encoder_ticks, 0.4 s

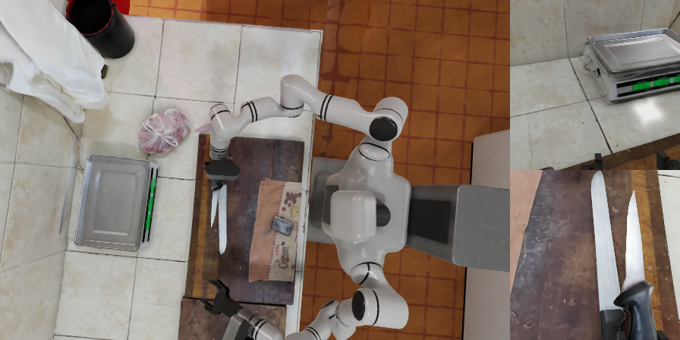R joints 63 96 -93 -54 -114 -88 113, 448 -73 117, 11 39 -91, 99 5 14, 33. L joints -8 -108 53 114 126 86 -154, 430 318 185, 78 -23 -58, -28 -96 0, 62. Camera 316 -35 1230, 0 -6 -100, -100 -9 1
2767,3138,986,1436,752,1050,3337,33,1962,819,2646,3348,3477,3023,296,62

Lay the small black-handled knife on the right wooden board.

2806,3153,987,1574,732,1132,3284,0,1962,819,2646,3348,3477,3023,296,62
